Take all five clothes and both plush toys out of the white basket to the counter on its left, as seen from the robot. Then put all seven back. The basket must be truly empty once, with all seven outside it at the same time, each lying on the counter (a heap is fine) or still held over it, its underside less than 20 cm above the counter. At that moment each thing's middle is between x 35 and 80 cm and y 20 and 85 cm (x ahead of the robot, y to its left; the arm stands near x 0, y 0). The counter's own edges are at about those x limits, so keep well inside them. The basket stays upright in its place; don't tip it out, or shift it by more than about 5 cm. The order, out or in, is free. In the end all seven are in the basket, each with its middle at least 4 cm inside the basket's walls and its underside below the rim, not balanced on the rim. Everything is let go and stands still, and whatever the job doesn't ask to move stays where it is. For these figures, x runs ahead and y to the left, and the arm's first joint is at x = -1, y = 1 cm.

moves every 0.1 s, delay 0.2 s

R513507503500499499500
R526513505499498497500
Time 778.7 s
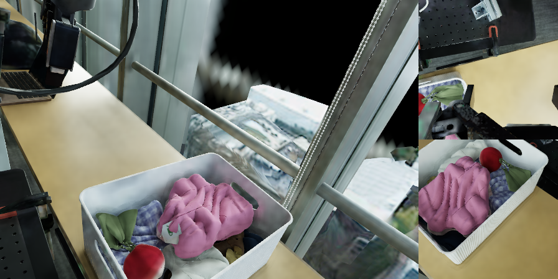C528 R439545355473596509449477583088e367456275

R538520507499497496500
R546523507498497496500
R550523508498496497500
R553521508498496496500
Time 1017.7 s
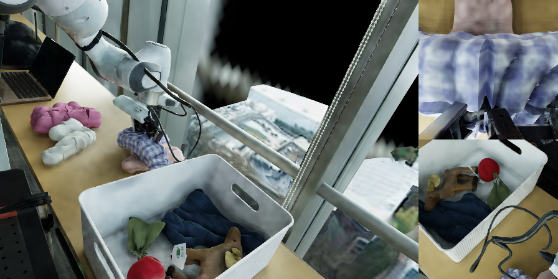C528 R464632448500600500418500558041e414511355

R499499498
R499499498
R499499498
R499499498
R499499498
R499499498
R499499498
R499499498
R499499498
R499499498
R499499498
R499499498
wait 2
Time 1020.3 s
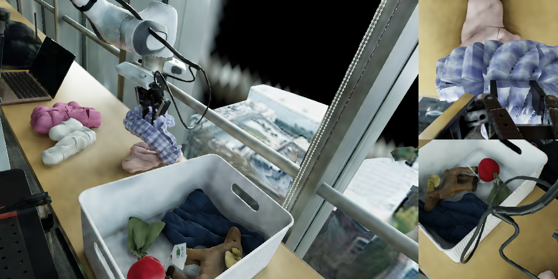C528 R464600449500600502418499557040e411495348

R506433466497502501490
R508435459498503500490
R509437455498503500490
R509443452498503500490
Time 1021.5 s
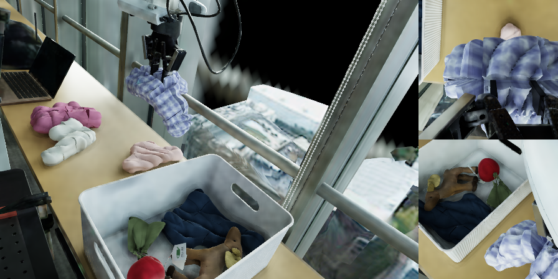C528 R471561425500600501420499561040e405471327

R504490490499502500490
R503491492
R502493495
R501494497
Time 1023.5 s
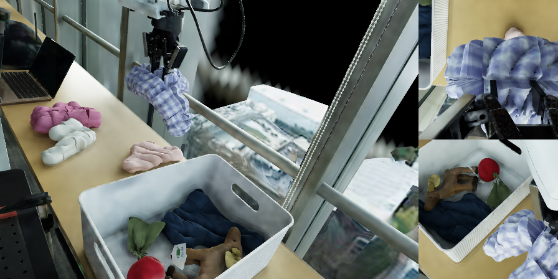C528 R472559422500600500421500562040e404470325

hold
hold
R504497486
R508495473500501500490
R511494460
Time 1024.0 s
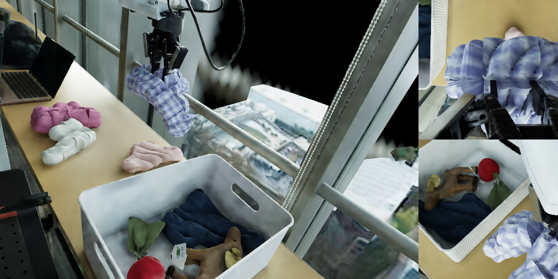C528 R473559422500600500422500562040e404470325

R510493451500501501490
R508494446
R506495444501500501490
R504497445501500500490
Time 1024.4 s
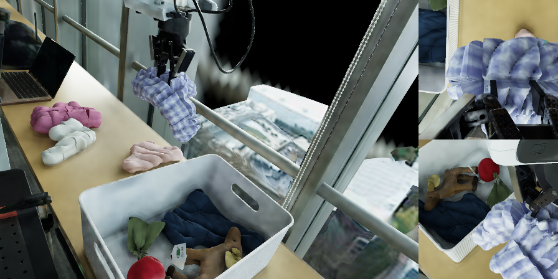C528 R479558413500600499424501565040e404468322

R503498446
R503499447502500499490
R505500448
R506501448503500499490
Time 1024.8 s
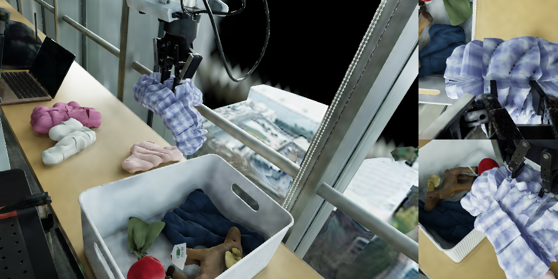C528 R483556398499600497426501567040e403464315

R507502449503499498490
R507502449503499498490
R506502450503499498490
R506501450502499498490
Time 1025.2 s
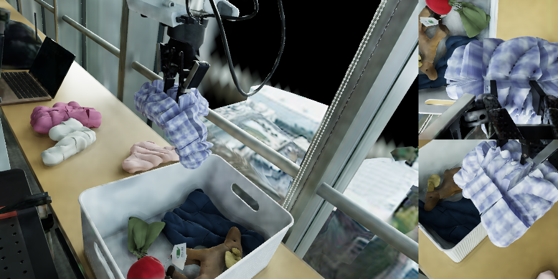C528 R488556384498600498428500569040e401461309

R506501451502499498490
R507502451502499497490
R507503451502499497490
R507506451502499497490
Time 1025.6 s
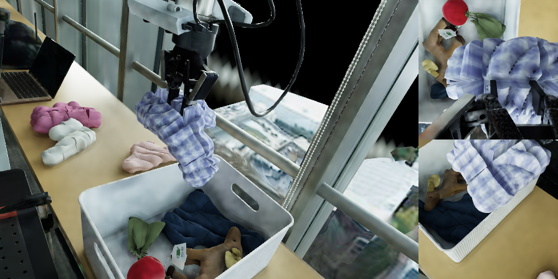C528 R492556371497600498430499571040e400460304

R507508451501499497490
R506517454501499497490
R505524458501498497490
R502535468501497496490
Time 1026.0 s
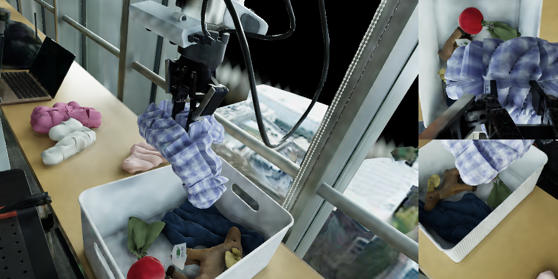C528 R497558358497600499432499574040e399459300

R500542476501497496490
R498547485501497497490
R497550491501497497490
R498552495501497498490
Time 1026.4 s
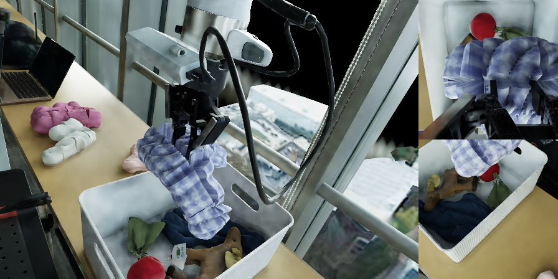C528 R498568350498600499433499574040e401459299

R498553497501497498490
R498552497501497498490
R499552497501497498490
R498551498502497498490
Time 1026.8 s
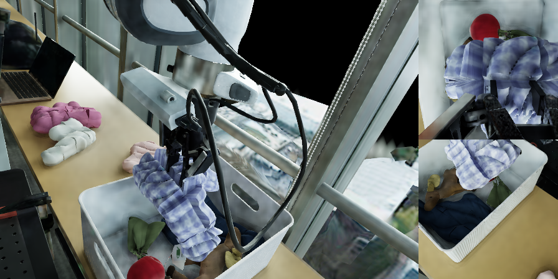C528 R498582349498600498433500574040e405461303

R498551498502497498490
R497550498502496498490
R497547499502496498490
R497536499502497498490
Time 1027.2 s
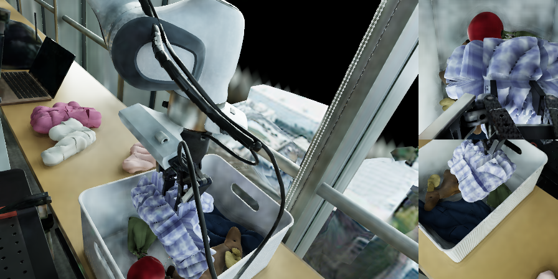C528 R499596349498600498433500574040e410465308

R497531499502497498490
R496526499502497498490
R496523500502497499490
R496520499502497499490
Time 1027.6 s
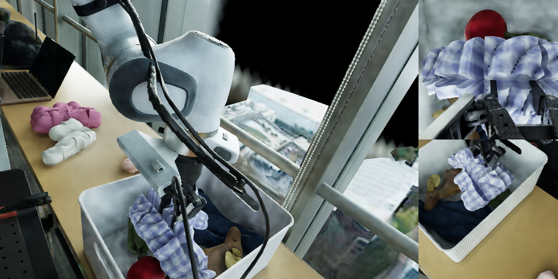C528 R499606349499600498433501574040e415468312

R496517500503497498490
R497512500503497498490
R497511499502497498490
R497511498502497499490
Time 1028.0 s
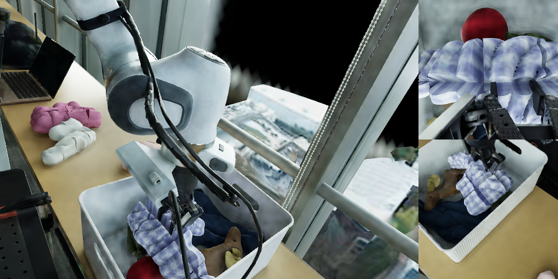C528 R499611349498600498433500574040e417470314

R497513498502497499490
R497514498502497498490
R498513498502497498490
R498510498502497498540
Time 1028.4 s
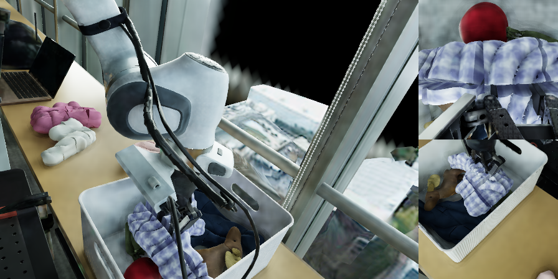C528 R498613349498600498433500574040e418471315

R497507499502497499540
R497504499502497499540
R497503500502497499540
R497503500502497499530
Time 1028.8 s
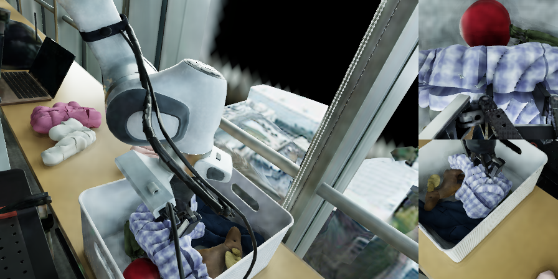C528 R498615349498600498433501574058e419472315

R497503499502498499521
R496503498501498499512
R496502498
R496500499
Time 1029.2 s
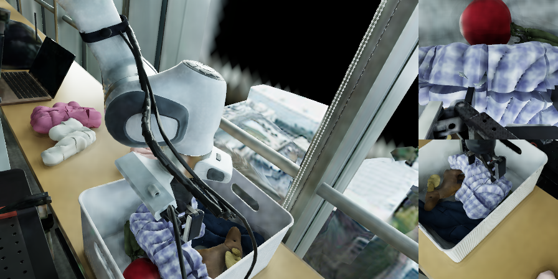C528 R499616349499600500431500572088e419472315

R497499500
R499498500
R499497500
R500497500
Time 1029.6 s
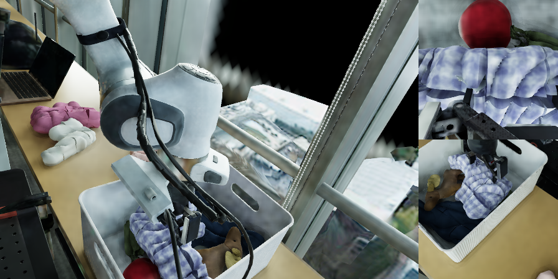C528 R498616349499600500430500572088e419472315

R500497500
R499497500
R499498499
hold
hold
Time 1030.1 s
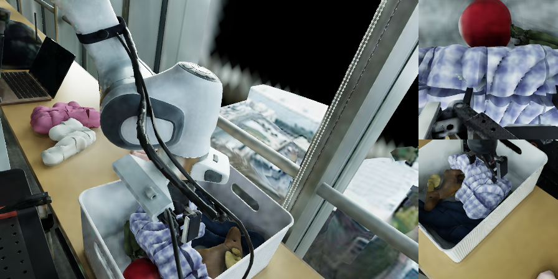C528 R498616349500600500430500572088e419472314

hold
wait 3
R497476502
R494452505
R484438513500498500500
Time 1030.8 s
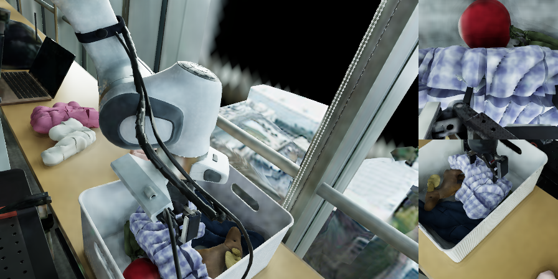C528 R498615349500600500430500572088e417470313

R475433519499498500500
R466448523499497501500
R461465525499497501500
R460482525498497501500
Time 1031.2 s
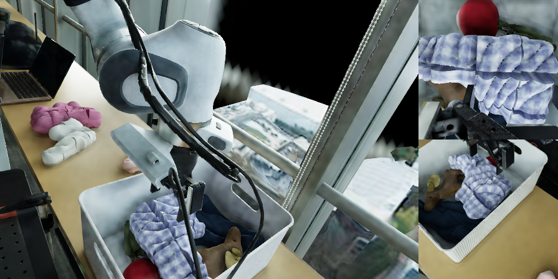C528 R494598355501600501428499569088e409465309

R460492526498496501500
R460497528498496501500
R461498529498496501500
R463498529498496500500
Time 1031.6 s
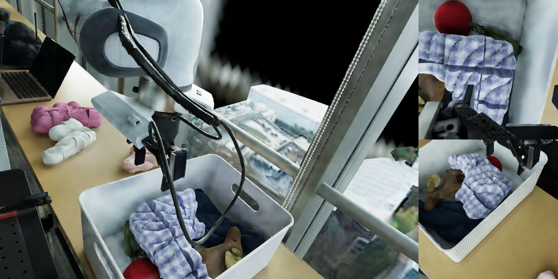C528 R482593363500600502424499565088e402461306

R464498529498497500500
R464499529498497500500
R464499530498497500500
R464500530498496499500
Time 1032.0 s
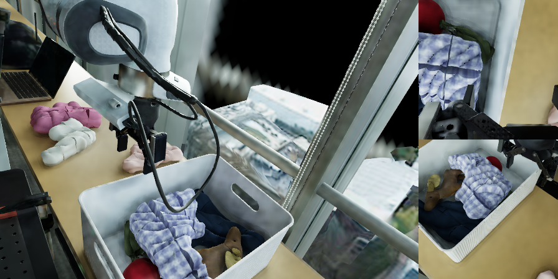C528 R470593372499600501421499561088e399460306

R465500530499496499500
R465502530499496499500
R466503530499496499500
R467504531499496499500
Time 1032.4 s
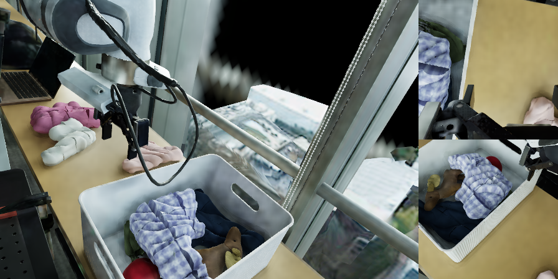C528 R459593381499600501417499556088e396460307

R467505532499497499500
R468507533499497499500
R468509534499497499500
R469511535499496499500
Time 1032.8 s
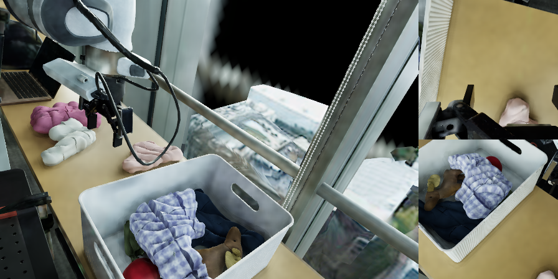C528 R447593390499600500414499552088e394460309

R470512537499496498500
R472513539500496498500
R472513541500496499500
R472513542500497499500
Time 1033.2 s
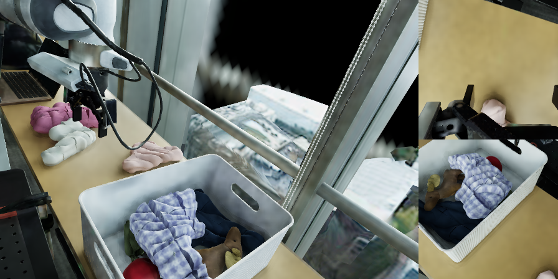C528 R435595397499600500411499546088e392460312

R472513543500497499500
R472513544500497499500
R471514544500496499500
R471514544500496499500
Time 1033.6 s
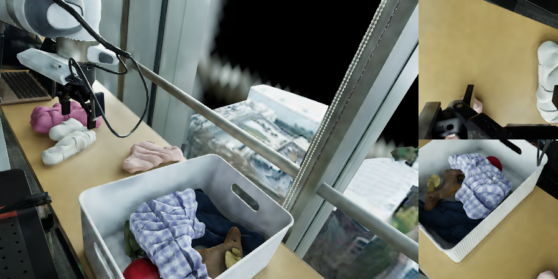C528 R424596406499600500409499542088e391462316

R471514544500496499500
R470515544499497499500
R470515544499497499500
R469515544499497499500
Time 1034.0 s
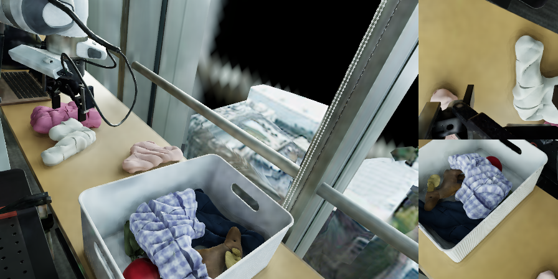C528 R414598415499600500407499536088e390464322

R469516543499496499500
R471517540499497499500
R475517536498497500500
R480516532
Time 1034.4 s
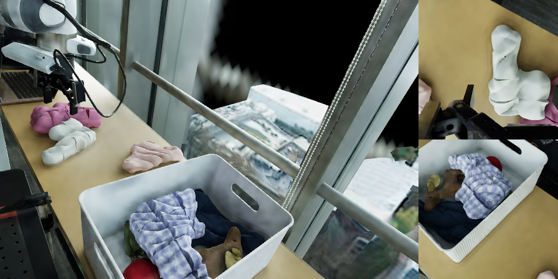C528 R403601425499600501405499531088e389467328

R488513524
R491513520498500499500
R492513518
R491512517
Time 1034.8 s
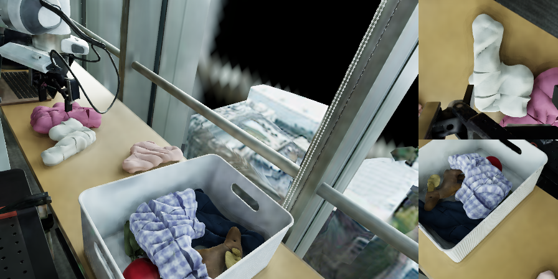C528 R398604431499600502404499528088e389470333

R491512516498500499500
R492512515
R493511514
R493511514
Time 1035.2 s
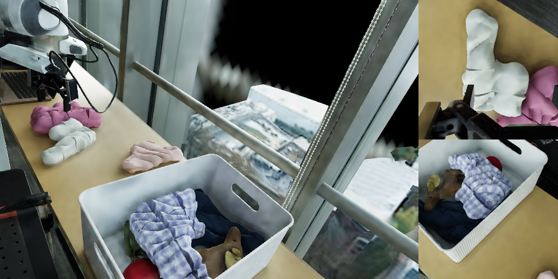C528 R395605433499600501404499527088e389472335

R493511514498500500500
R495510513
R497509511
R499508509
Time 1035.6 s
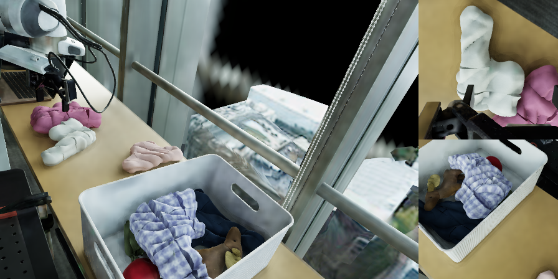C528 R393606435499600501404499526088e388473337

R499507508
R499506507
R499505506
R499504504
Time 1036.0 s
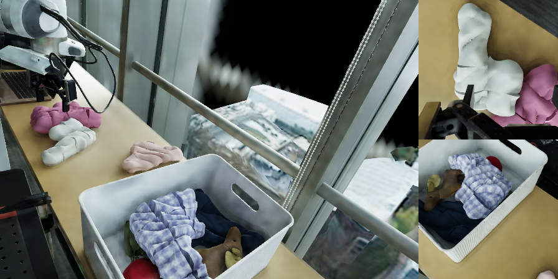C528 R393607436499600501403499526088e389474338

R499503503
R500501501
hold
R500498499
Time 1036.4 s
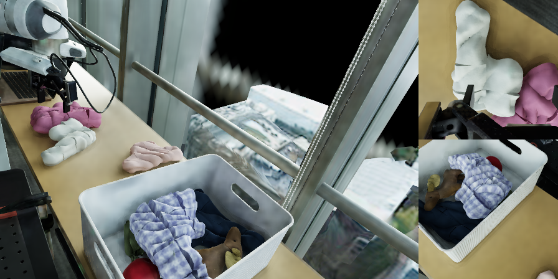C528 R393609437499600500404500527088e389476340

R500498498
R500498498
R500498498
R500498498
R500498498
R500498498
R500498498
R500498498
R500499498
R500499498
R500500498
R500500498
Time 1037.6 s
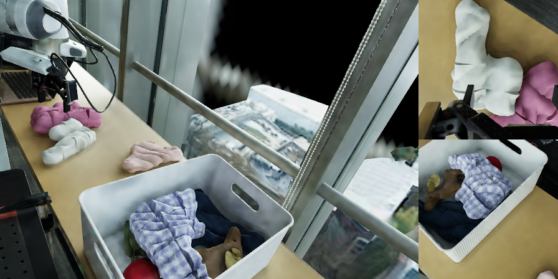C528 R393608437499600500404500527088e389476340

R500500498
R500500498
hold
hold
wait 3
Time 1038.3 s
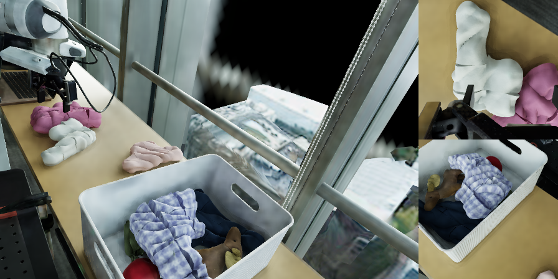C528 R393608437500600499404500527088e389476340

R507508492
R515515483
R522521476
R527524474
R527527475
R525528477503499499500
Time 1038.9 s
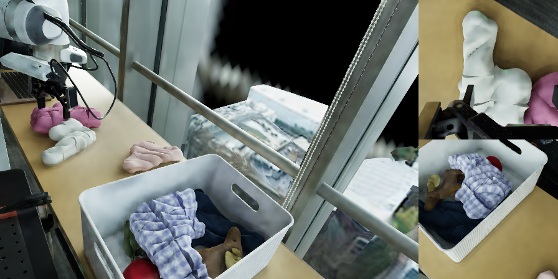C528 R397613431499600497404500528088e390476339

R518533485503498499500
R511536492503498499500
R506532500503498500500
R504532504502498500500
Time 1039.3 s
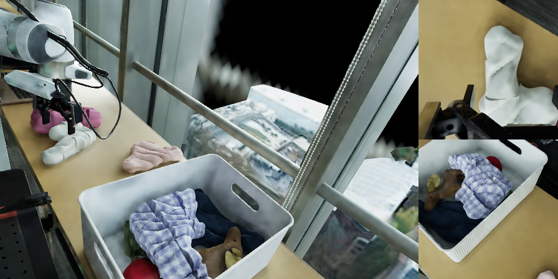C528 R403621424500600498404501529088e393476339

R504529507
R505527508
R505525510
R506522511
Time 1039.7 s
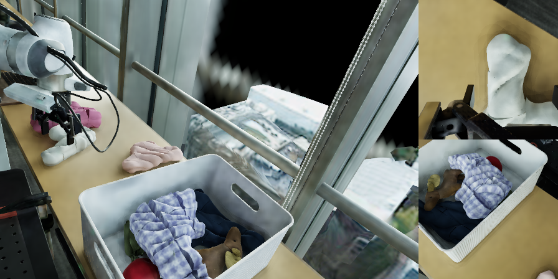C528 R403628422500600498404500528088e394479342

R505518512
R505516513
R505516513
R505517513
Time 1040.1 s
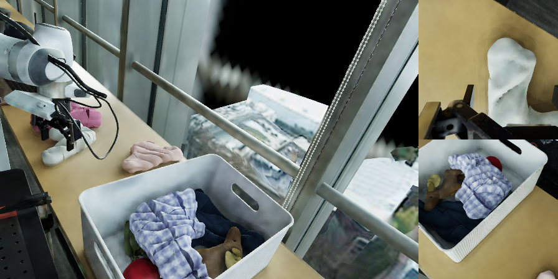C528 R403632421500600498404500528088e394481344

R505515513
R505514513
R505513513
R505512513503499499460
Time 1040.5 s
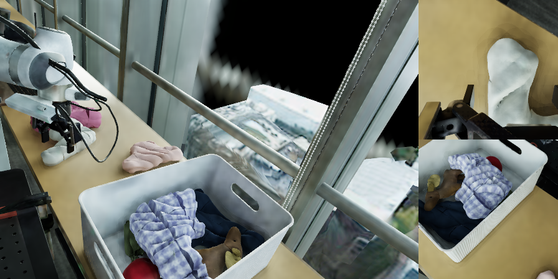C528 R403634421499600498404500528088e395483345

R505511512503499499460
R505510512502499499460
R505509511502499499460
R505508512502499499460
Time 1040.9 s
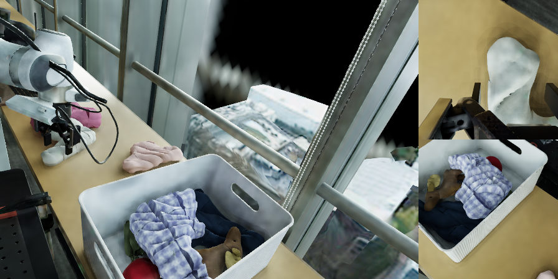C528 R403635422499600498404500528065e395483346

R505508512502499499460
R504508511502499499460
R502506508501499499460
R501504505501499500460
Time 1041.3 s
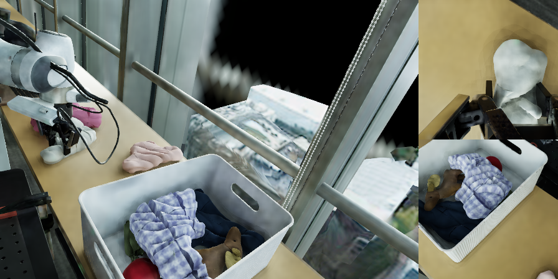C528 R404636423500600499404500528050e395484346

R500503503
R500502501
hold
hold
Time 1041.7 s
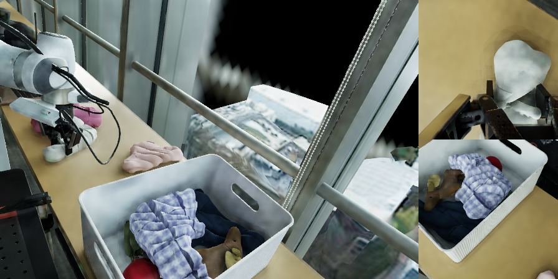C528 R404636425500600500404500527048e395485348

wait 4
R502478497
R504457495
R510437490499502500490
R513421483498503500490
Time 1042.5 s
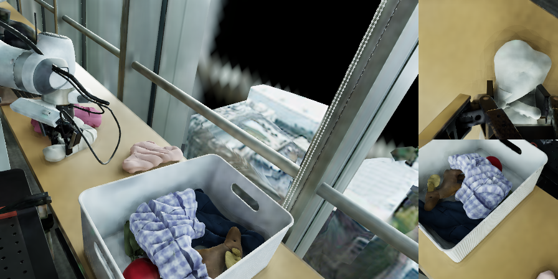C528 R405635426501600501404500526048e395484346

R516415472497503500490
R508434470497503501490
R509438464497503501490
R511440460496504501490
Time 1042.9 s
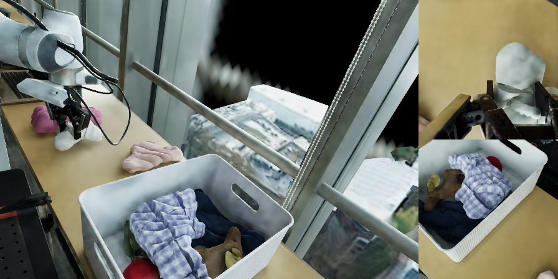C528 R412617426503600502404502528048e394476338

R516435458496504501490
R520428456497504500490
R521425455497504500490
R521425453497505500490
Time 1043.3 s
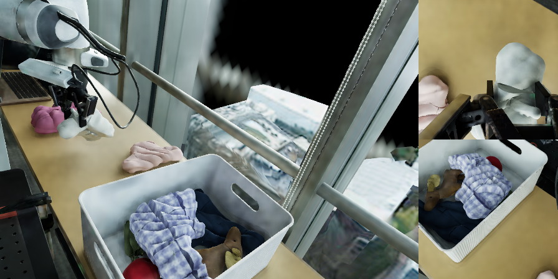C528 R419602420504600500405504531048e393468327

R521427453497505500490
R521430453497505500490
R520432454497505501490
R519438455497505501490
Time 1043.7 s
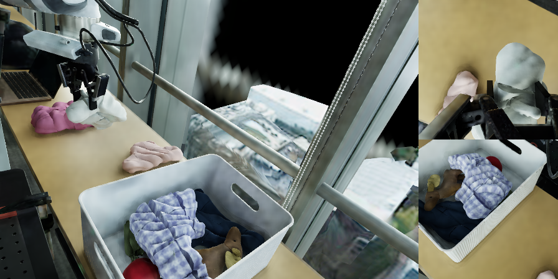C528 R430582412507600498407507535048e390461314

R519444457497505501490
R513458464498504501490
R508470471498503501490
R502480477498502502490
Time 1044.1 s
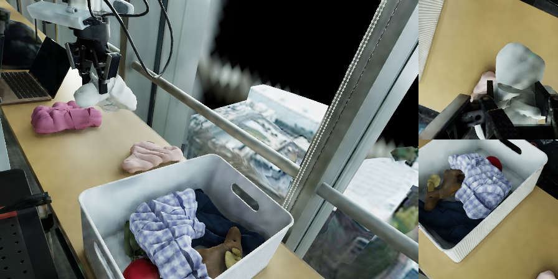C528 R439567403508600497408509539048e387457305

R499486480498502502490
R498487481498502502490
R498487481498502502490
R499486481498501501490
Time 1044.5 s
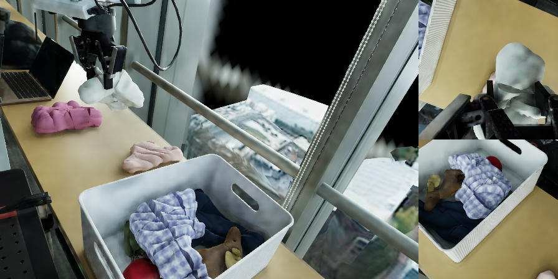C528 R442564401508600497409509540048e387457302

R498486482
R496487484
R495488485
R494489485498501502490
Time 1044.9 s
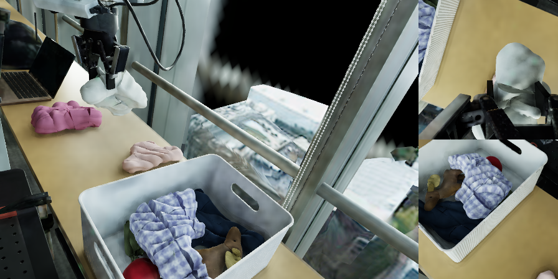C528 R444563399508600497409509540048e386456301

R494489485498501502490
R494490488
R495493492
R495498496
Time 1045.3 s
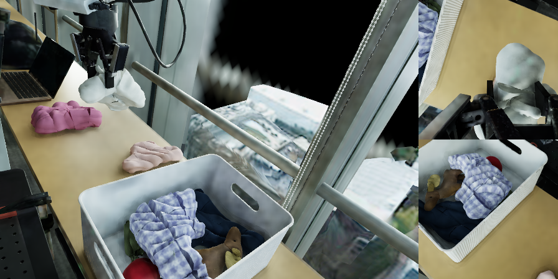C528 R443561397508600495409509541048e386456300

R496502498
R497504500
R499503501
R500502502
